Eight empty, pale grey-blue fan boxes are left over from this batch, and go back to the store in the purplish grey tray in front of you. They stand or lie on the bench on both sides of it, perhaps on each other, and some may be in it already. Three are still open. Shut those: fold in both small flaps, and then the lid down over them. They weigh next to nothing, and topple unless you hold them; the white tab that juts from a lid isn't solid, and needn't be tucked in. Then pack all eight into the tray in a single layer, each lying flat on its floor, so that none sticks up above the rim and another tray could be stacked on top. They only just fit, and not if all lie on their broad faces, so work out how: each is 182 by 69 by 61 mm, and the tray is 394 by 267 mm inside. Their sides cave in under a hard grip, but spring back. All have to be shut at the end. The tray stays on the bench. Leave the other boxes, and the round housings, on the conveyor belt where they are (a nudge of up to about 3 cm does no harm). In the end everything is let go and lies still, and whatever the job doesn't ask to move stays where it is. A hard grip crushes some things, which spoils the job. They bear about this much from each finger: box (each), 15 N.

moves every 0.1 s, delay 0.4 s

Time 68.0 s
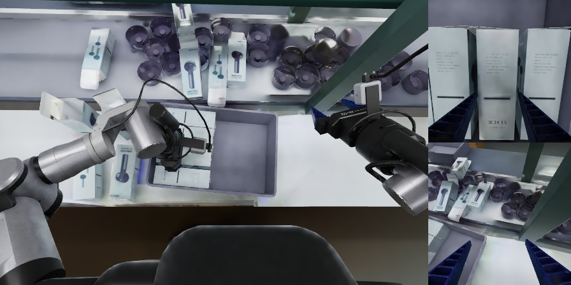C576 R579645313479562576597500526086e629604208 L483701289526596497491499400065e412625256

L495501501498483500521
L494498502498482499500
L491494504498482499500
L490492504498483499500
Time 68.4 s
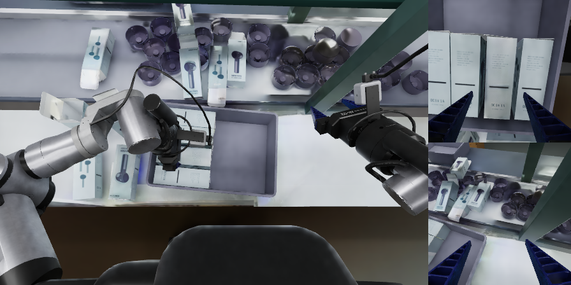C576 R579645313479562576597500526086e629604208 L483689290526596499500499400089e411620258

L487489505497482500500
L486488505497482500500e493500494
L484485507497482500500e492499493
L482484506497482499500
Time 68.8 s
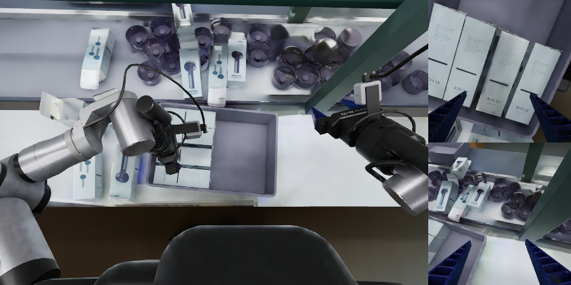C576 R579645313479562576597500526086e629604208 L480688291527596503527495404101e408621256

L481483508497482499500
L480483508497482500500
L479482510497482501500
L478481510497482501500
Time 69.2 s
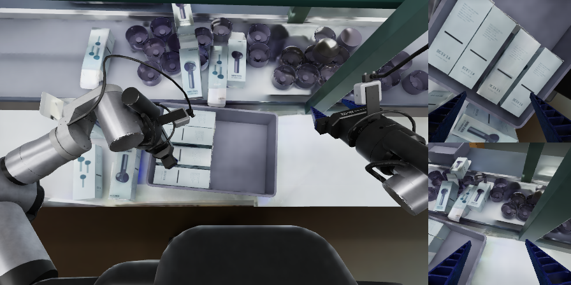C576 R579645313479562576597500526086e629604208 L474683293526596505552490415101e405619254

L478481511497482501500
L477482512497482501500
L478483512497482501500
L478484512497482502500e496481501
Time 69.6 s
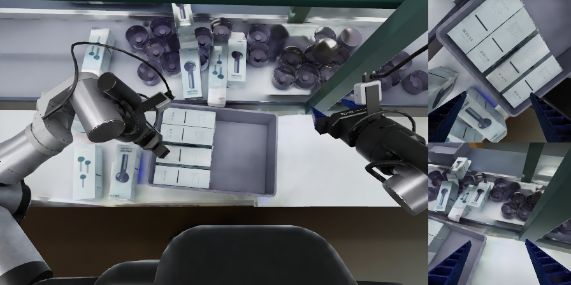C576 R579645313479562576597500526086e629604208 L467677296525597506570487430101e402616252

L479485513497482502500e497480503
L479487513497482503500
L480489512496482503500
L481490512496482503500
